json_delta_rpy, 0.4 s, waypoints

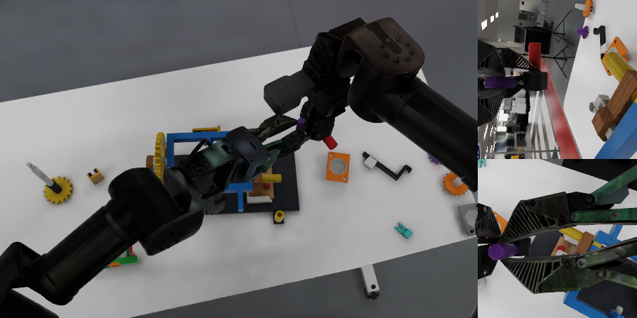R 519 -244 218, -13 8 -99, 93 36 -9, 7. L 520 -210 261, 42 -83 -36, 87 48 -8, 14. Camera 149 -28 1099, 36 -7 -93, -18 -98 0

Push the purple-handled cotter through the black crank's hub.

{"right": {"position": {"x": 0.3, "y": -1.1, "z": -0.5}, "rotation": {"roll": -0.2, "pitch": 0.0, "yaw": -0.1}, "grip": 0.00}, "left": {"position": {"x": 4.4, "y": -3.1, "z": 33.4}, "rotation": {"roll": -0.5, "pitch": -0.5, "yaw": -0.1}, "grip": 0.00}}
